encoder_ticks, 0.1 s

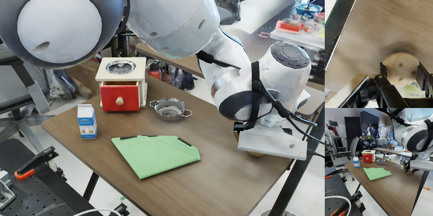R joints -27 59 11 -80 14 151 -65, 744 -206 22, 30 18 -94, -52 85 0, 42. Camera 132 -454 568, 59 58 -57, 70 -72 0
1740,2723,2176,1141,2203,3766,1305,42

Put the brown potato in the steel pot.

1727,2671,2184,1069,2211,3784,1296,3
